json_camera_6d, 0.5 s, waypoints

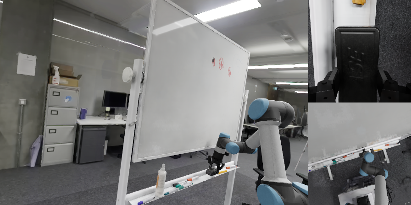R 466 525 1317, -24 96 17, 62 28 -73, 43. Camera 576, 14 -99 -5
{"arm": {"position": [0.466, 0.525, 1.317], "rotation": [0.744, 0.070, 0.664, 0.624, 0.283, -0.729], "gripper": 0.043}}

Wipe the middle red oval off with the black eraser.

{"arm": {"position": [0.537, 0.393, 1.240], "rotation": [0.792, 0.068, 0.607, 0.443, 0.621, -0.647], "gripper": 0.003}}
